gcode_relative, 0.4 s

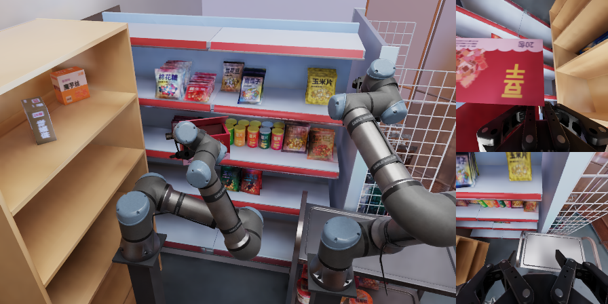R 373 -415 658, 49 1 -87, 2 -100 -1, 87. L 347 275 561, 80 33 -51, -41 91 -5, 13. Camera -843 -132 1272, 83 14 -54, 17 -99 0

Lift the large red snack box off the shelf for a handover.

T2 G91 G1 X-0.1 Y1.9 Z0.9 A-0.1 B0.1 C0.2 S0.3
